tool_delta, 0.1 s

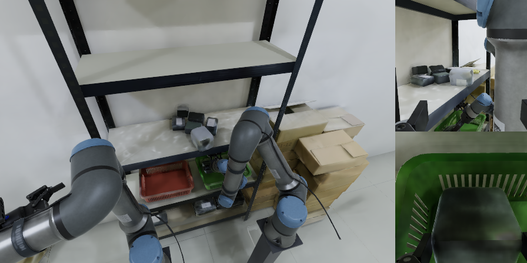R 99 1069 887, -19 76 63, 96 0 29, 86. L -420 580 364, 77 -7 64, 64 0 -77, 88. Camera 729, 0 65 76, 100 -1 0

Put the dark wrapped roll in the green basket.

R501499498501500501502 L500500500500500500500
